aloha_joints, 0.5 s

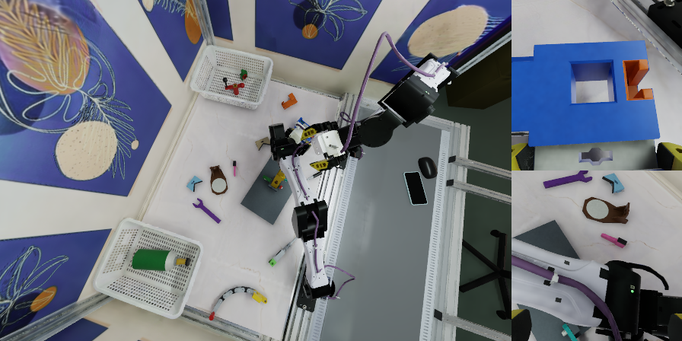R joints 60 67 89 -67 24 3, 205 -100 339, 67 35 -65, 62 -74 25, 70. L joints -58 149 128 -37 50 45, 202 -266 61, -48 -69 -55, -85 51 10, 65. Camera 293 115 847, 8 -22 -97, -95 -31 -1
[-1.010, 2.594, 2.234, -0.652, 0.880, 0.789, 0.70, 1.045, 1.162, 1.553, -1.177, 0.419, 0.060, 0.76]

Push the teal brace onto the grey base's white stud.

[-0.906, 2.407, 2.155, -0.605, 0.963, 0.745, 0.26, 1.045, 1.162, 1.553, -1.177, 0.419, 0.060, 0.75]
